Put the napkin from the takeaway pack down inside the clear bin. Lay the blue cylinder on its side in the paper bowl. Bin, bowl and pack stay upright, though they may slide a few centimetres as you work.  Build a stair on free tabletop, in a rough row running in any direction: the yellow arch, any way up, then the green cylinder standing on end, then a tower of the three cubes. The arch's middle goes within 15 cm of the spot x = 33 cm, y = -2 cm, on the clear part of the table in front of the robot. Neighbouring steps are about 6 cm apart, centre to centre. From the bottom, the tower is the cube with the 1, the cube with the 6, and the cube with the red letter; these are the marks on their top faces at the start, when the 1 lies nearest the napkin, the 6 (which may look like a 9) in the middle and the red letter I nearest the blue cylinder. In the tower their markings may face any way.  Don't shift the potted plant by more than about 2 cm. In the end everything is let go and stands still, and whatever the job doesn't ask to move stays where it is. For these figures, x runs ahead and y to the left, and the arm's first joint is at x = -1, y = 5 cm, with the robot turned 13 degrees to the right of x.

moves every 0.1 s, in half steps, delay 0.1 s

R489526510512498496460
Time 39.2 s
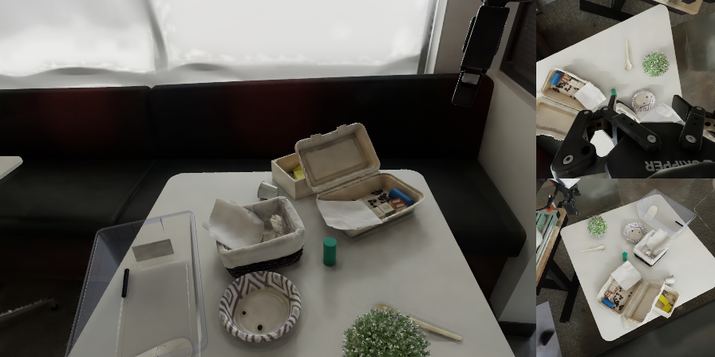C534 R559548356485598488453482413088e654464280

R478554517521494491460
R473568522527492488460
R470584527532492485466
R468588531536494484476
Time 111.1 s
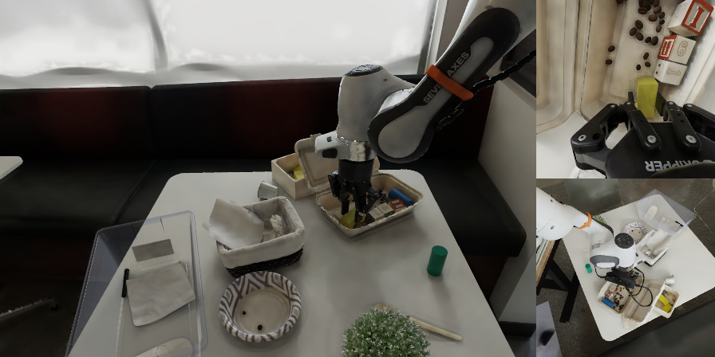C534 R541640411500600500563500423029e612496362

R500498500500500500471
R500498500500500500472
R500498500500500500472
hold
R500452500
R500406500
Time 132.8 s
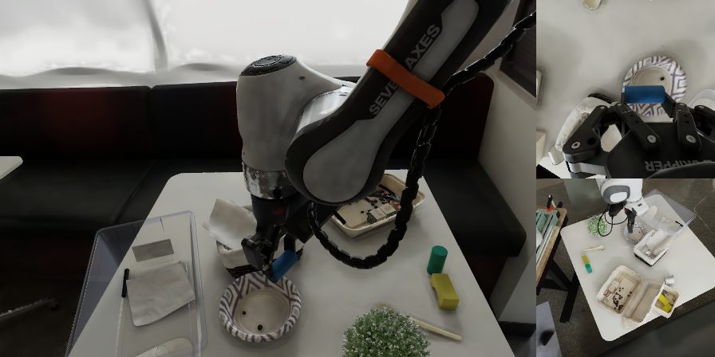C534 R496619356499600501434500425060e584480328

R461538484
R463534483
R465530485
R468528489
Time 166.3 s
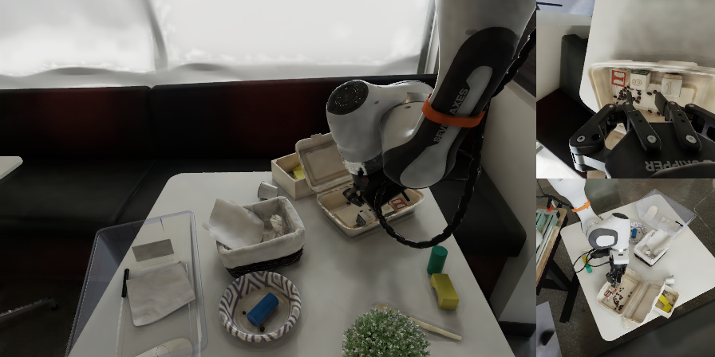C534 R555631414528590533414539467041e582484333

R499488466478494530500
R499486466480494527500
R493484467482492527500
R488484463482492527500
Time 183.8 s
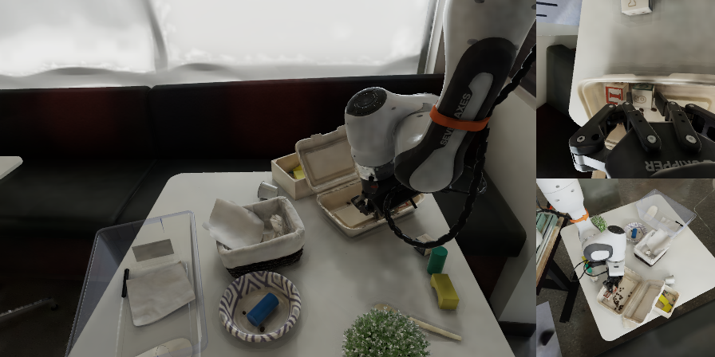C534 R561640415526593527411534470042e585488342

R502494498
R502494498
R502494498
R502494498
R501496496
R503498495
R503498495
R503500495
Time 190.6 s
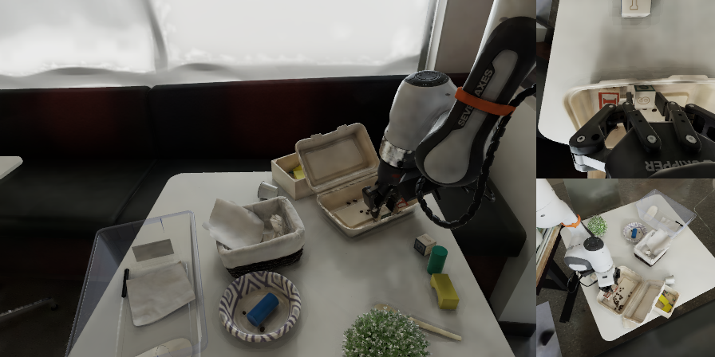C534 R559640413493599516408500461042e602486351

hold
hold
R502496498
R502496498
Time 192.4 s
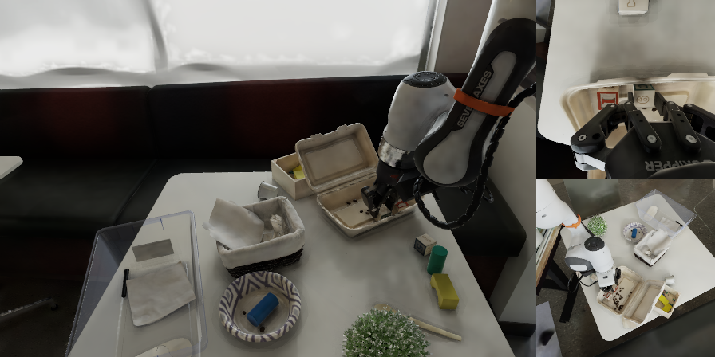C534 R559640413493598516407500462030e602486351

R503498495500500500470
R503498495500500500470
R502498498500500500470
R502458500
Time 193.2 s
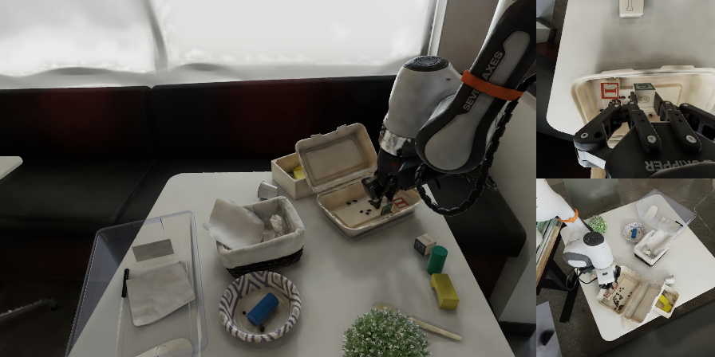C534 R560629412495599516407501463030e606480346

R554472417481498495490
R552500417481498497490
R534508440486498500490
R523510454488498500490
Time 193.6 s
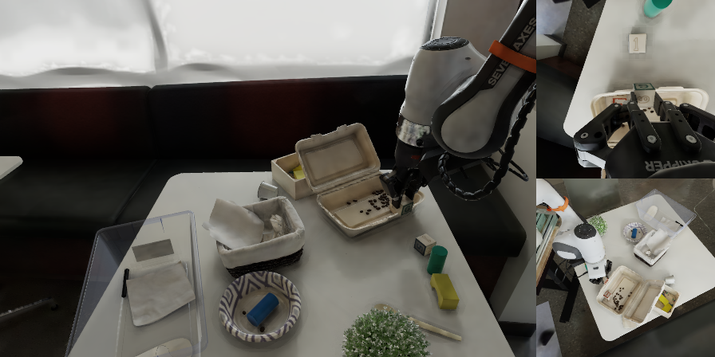C534 R568626401499600508407502462030e612473339

R517508463490500501490
R513506468490500501490
R512502472492500501490
R511500478492498501490
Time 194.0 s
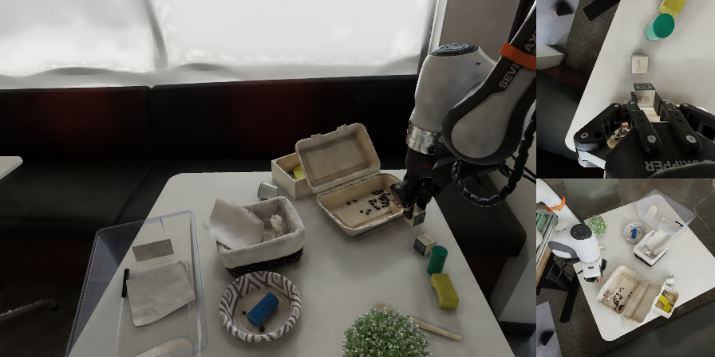C534 R571628396500600504407502463030e613472339

R508498483494498503490
R504498485494498503490
R504498485494500503490
R502500486494500503490
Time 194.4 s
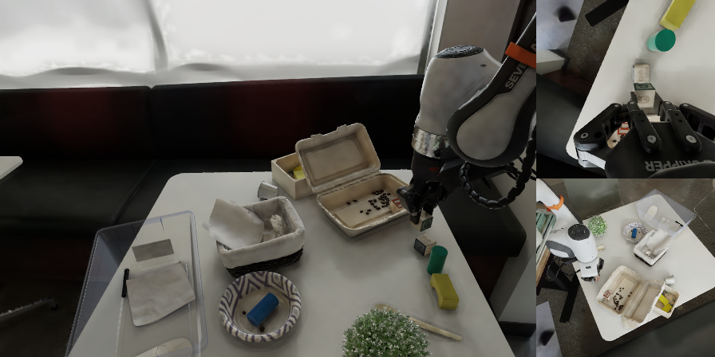C534 R574629392502600502407502462030e614472338

R500498490
R497498494
R494496499
R492496501
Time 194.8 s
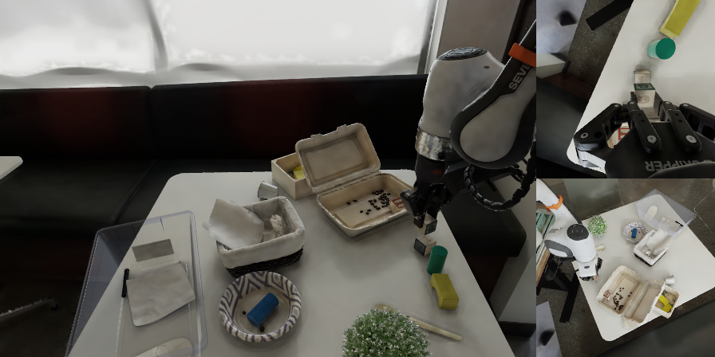C534 R575629391502600501407502463030e614472337

R492494503
R491494505
R493496505
R495498505
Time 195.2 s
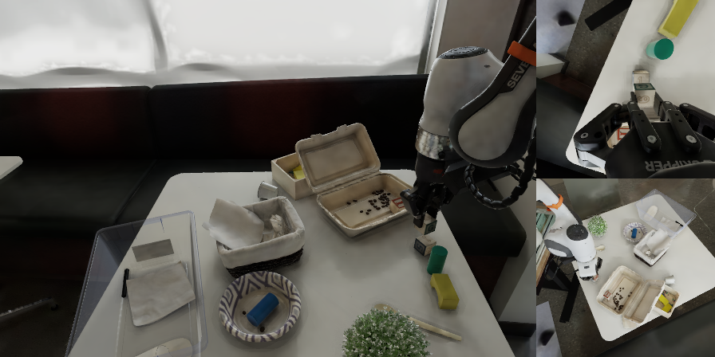C534 R574629390501600500407501462030e614471337

R496500503
hold
hold
hold
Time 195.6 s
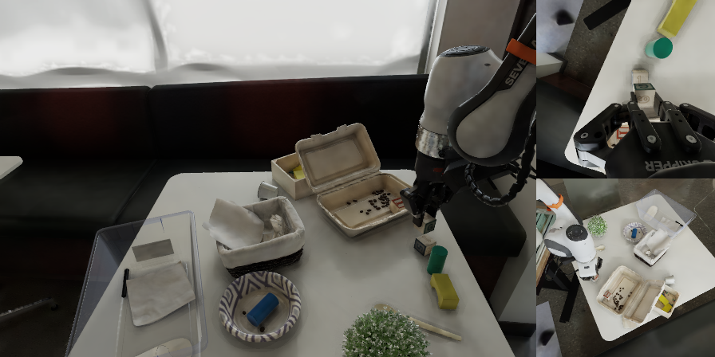C534 R574629391500600500407500462030e615471337

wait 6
R502504498
R505506491500498500490
R506508487
R509510480
R511512476500496500490
R513512476
R509514482
R506518489
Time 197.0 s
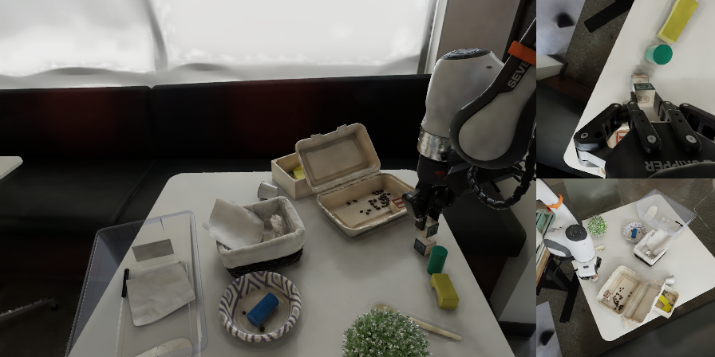C534 R575630388501600498408500462030e615471337

R505520493
R503524495
R501530496
R501532496
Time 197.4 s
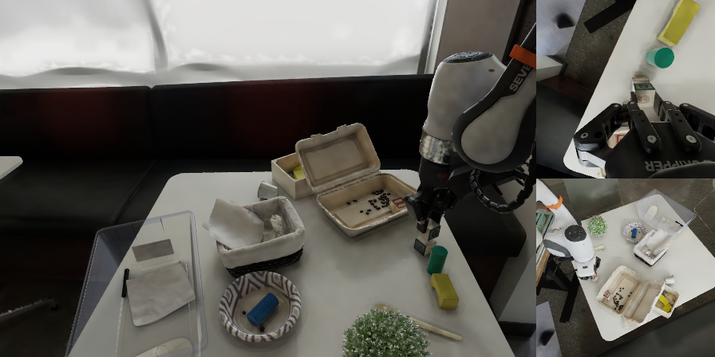C534 R576631388501600498408500461030e614472338

R499530496
R500524498
R498518500
R496514501
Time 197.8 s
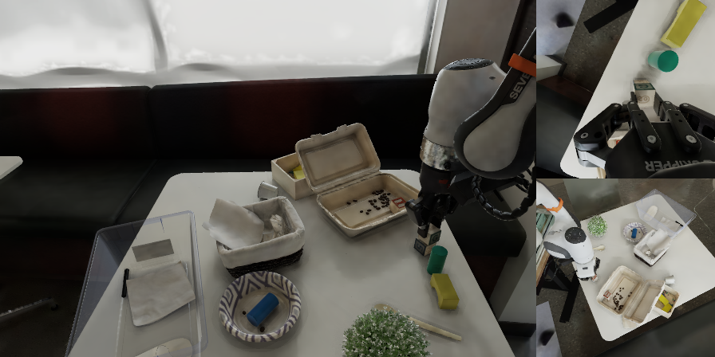C534 R576633387500600498408500460030e613473340

R496512503
R496512503
R496510501
R500500500
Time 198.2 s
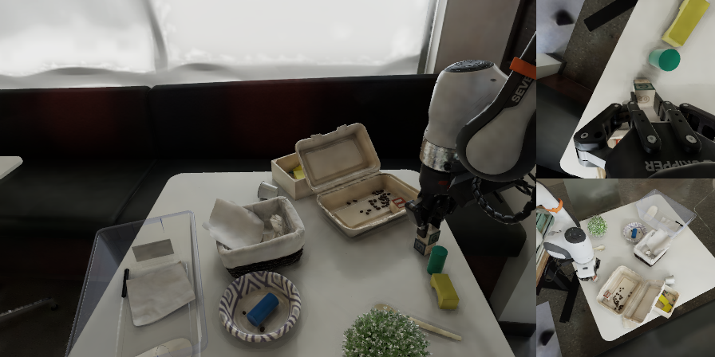C534 R576634388500600500408500460030e613473340

R500500500
hold
hold
R500500500500500500514
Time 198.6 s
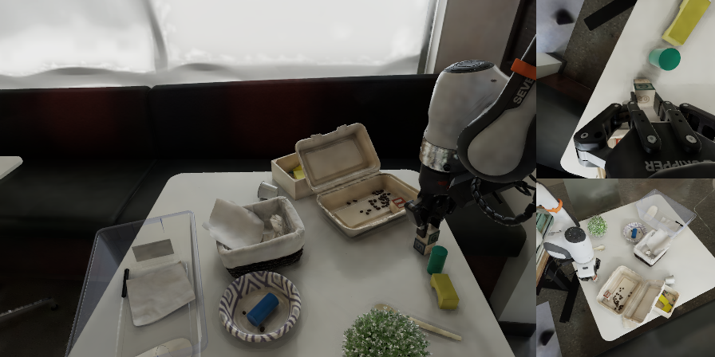C534 R576634388500600500408500460030e613473340

R500500500500500500512
R500498500500500500512
R500498500500500500505
R498464512
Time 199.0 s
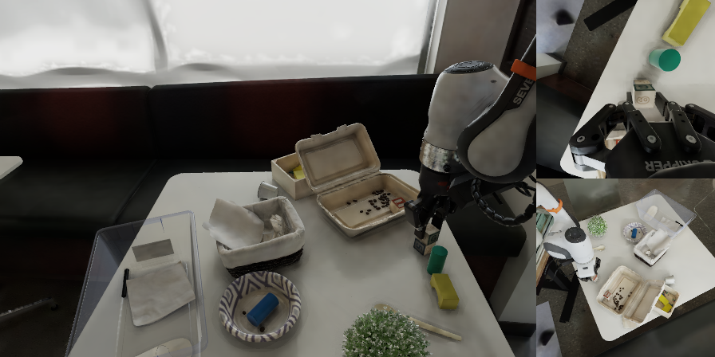C534 R576634387500600500408500460042e613473340

R497430523504500501500
R495434549509502505500
R499450571513502504500
R502472568512500502500
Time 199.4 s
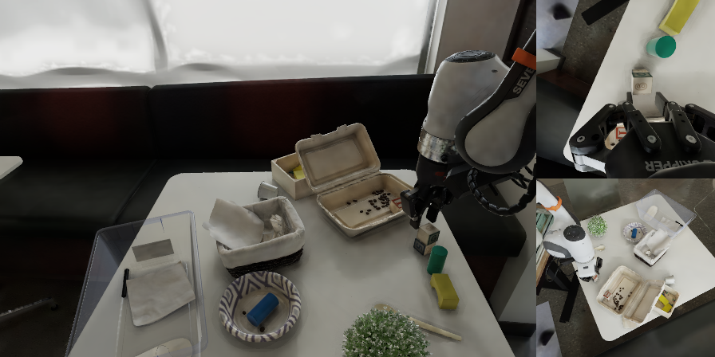C534 R574628394497600505407499462042e615472339

R497494577510500502500
R494506580513498504500
R490516578511498504500
R491518558509498503500
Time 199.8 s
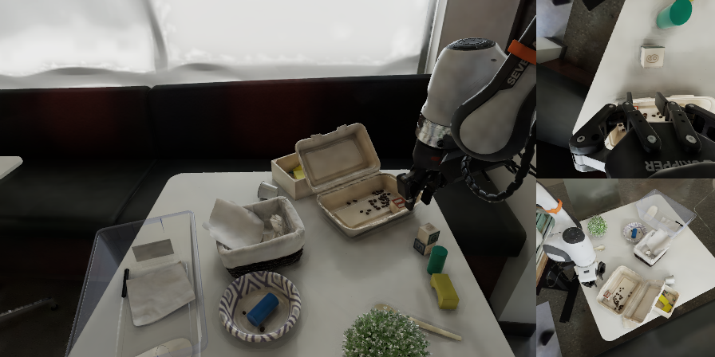C534 R574627405495599511407500463042e615473340

R489520548
R488518542
R488516542
R490514540
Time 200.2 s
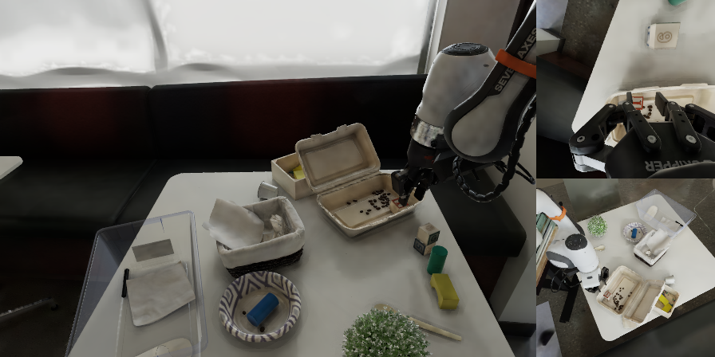C534 R573629410494599513407500463042e614476344

R493514533
R496512529
R498510525
R500508524
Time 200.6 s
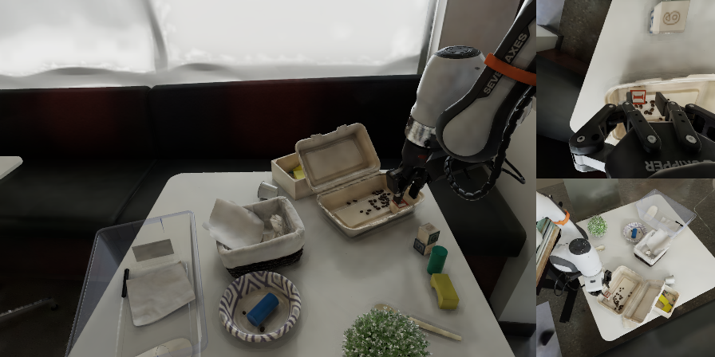C534 R572631414494599513407499464042e613479347

R500508524502498498500
R501506520
R502504514
R500500510
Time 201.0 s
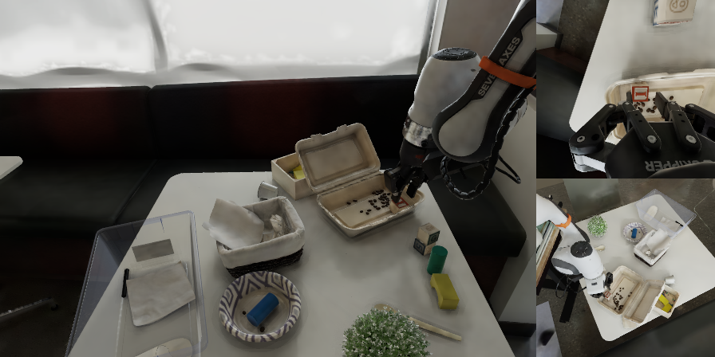C534 R572632417494599514407499464042e613480349

R499498506
R499498506
R499498504
R501498504
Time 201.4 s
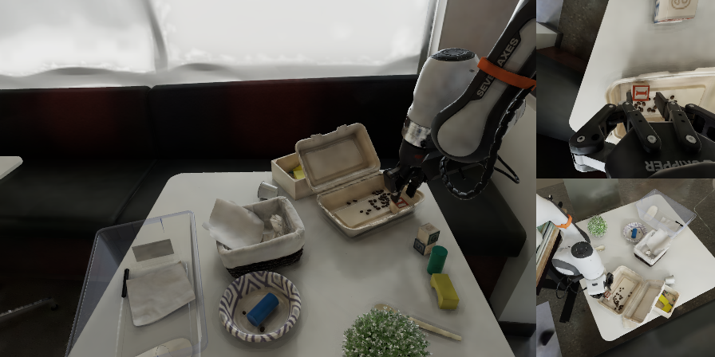C534 R571632417494599514407500464042e613481349

hold
hold
hold
hold
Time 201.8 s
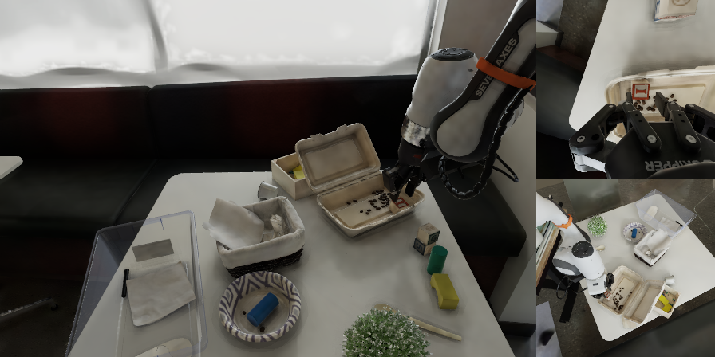C534 R571632418494599515407500463042e612481349

hold
hold
hold
hold
hold
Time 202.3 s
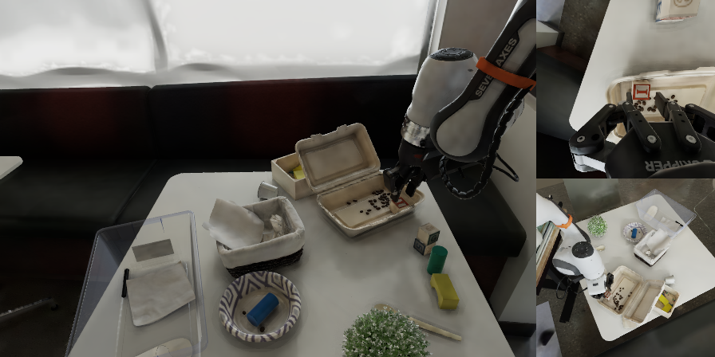C534 R572632418495599514407500463042e612481349

hold
R498510500
R498520502
R497528505500500502500
R497530505
R495530507
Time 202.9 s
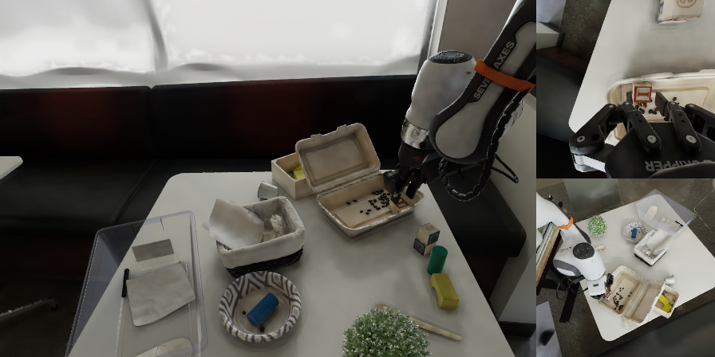C534 R572634417495599513407501463042e612482350

R493526509505500503500
R491524509505500505500
R489522508505500505500
R489518508505500505500
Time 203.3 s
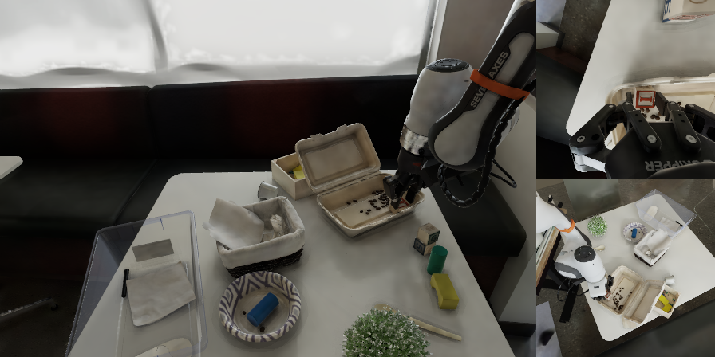C534 R572638418495599513408501462042e610484352

R491512507505502505500
R491506507505502503500
R491502505505502503500
R490500503505502503500
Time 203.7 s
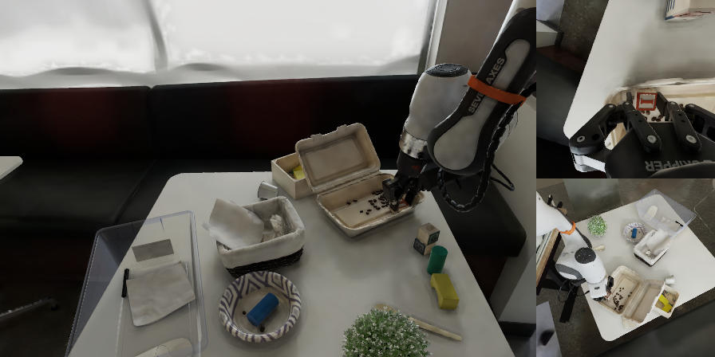C534 R572640418495599514408501461042e610486353

R492500503503502506500
R494502501503504504500
hold
hold
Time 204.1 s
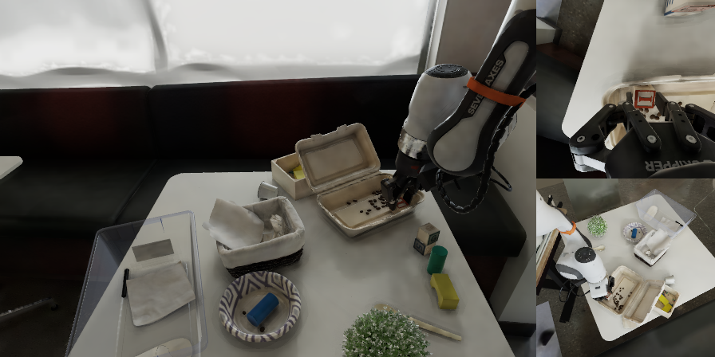C534 R571640419494599515408500462042e609486354

hold
hold
hold
hold
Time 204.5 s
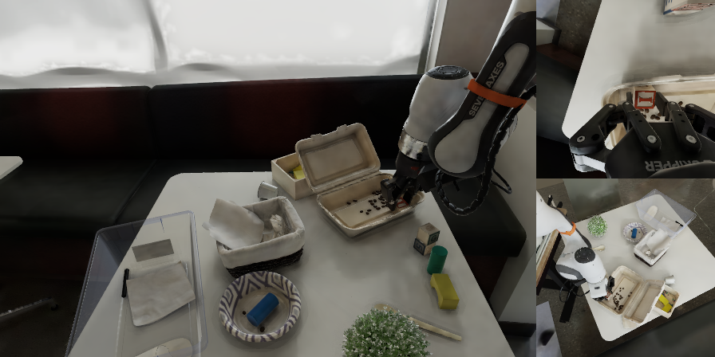C534 R571640419494599515407500463042e609486354

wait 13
R500496500500500500460
R500496500500500500460
R500496500500500500462
R500496500500500500470
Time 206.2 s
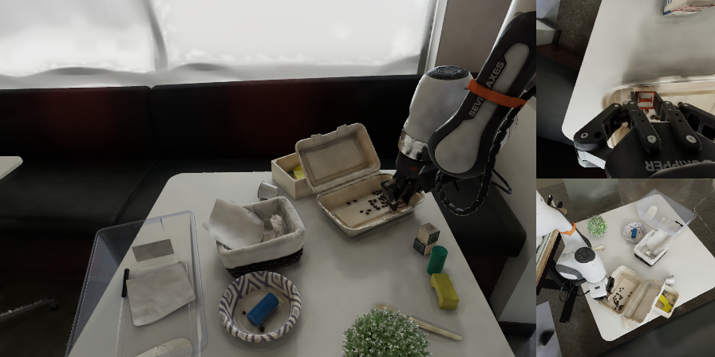C534 R571640419494599515407500463030e609486354

R502496500500500500470
R502498498500500500470
R502454498
R500412500
R505386477496498499490
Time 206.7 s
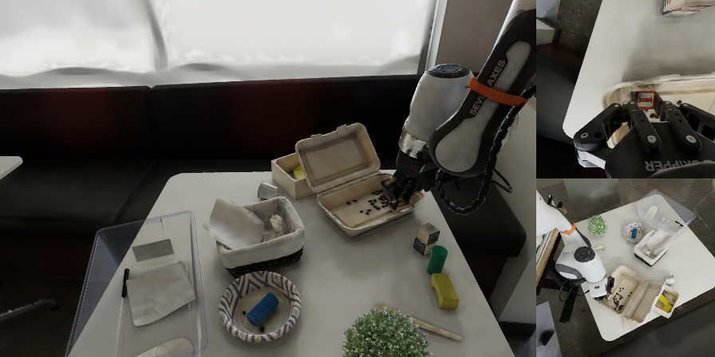C534 R570637419493598516407500463030e611483351

R511376450491498495490
R518410418485496494490
R521446398483494492490
R520478394481492493490
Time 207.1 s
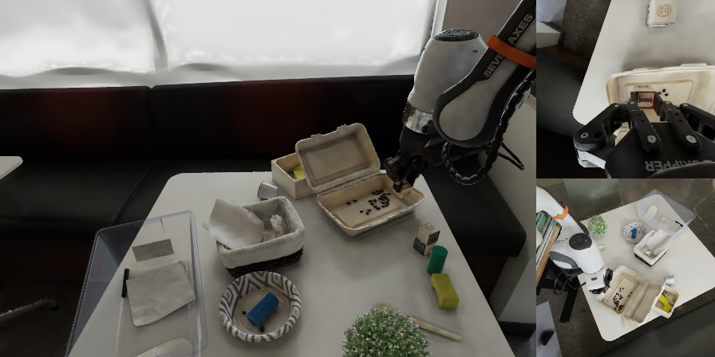C534 R571623414495599514407500463030e615475342

R516494419483494494490
R513498435485494496490
R508498448488494498490
R507496454490496498490
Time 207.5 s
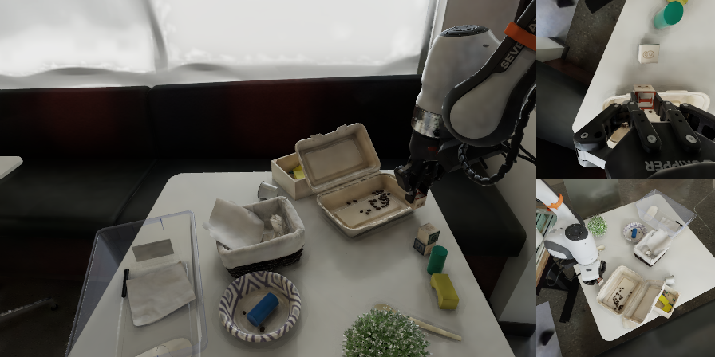C534 R573622402498600507408501461030e616470336

R504494461490496500490
R503494467492496499490
R502492473492496499490
R502492475492496499490
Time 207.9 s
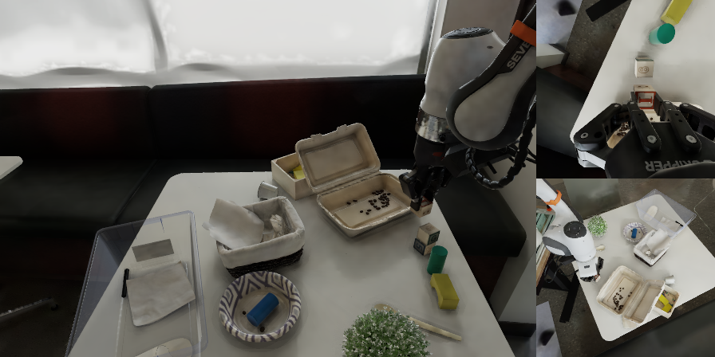C534 R574622395499600504408501460030e616469333

R501492478492496499490
R501492480494496499490
R499494482494496501490
R500494488494496501490
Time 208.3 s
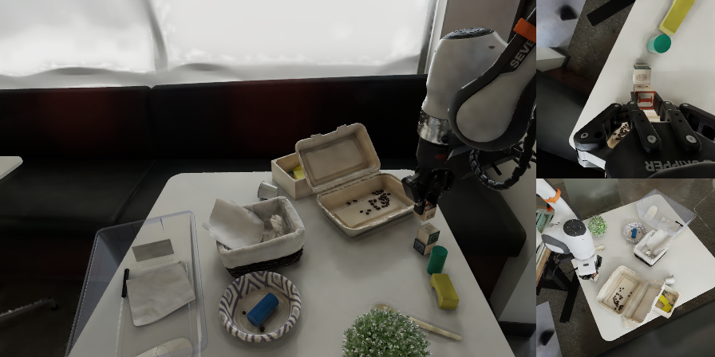C534 R574622392500600502409501459030e616468332

R499494492494498501490
R498494498
R496494501
R496494501
